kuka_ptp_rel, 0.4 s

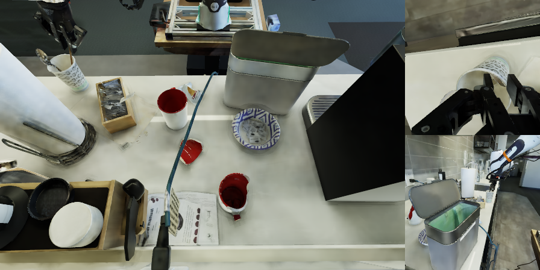R joints -20 17 -22 -112 -13 140 -24, 476 -463 149, -1 -33 -94, 13 94 -33, 26. Camera 982 5 557, -46 -3 -89, -6 100 0

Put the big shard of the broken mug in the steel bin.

PTP_REL {A1 0.70, A2 -2.06, A3 3.11, A4 7.76, A5 6.38, A6 -10.61, A7 -9.41}
